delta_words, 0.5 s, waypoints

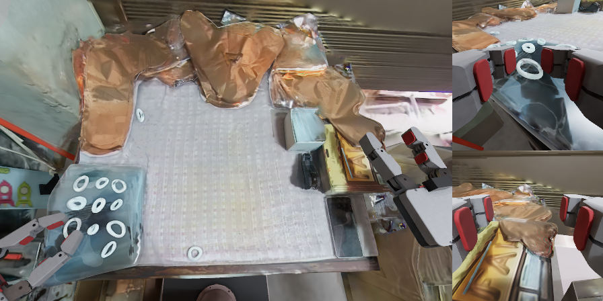R 450 474 232, -15 19 97, 99 3 15, 106. L -361 570 11, 61 32 72, 73 13 -68, 37. Camera 623, 5 93 36, 100 -5 0

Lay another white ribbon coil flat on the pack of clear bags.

R right 1 up 2 away 1 tipaway 0 close 1 L up 6 tipaway 0 open 16
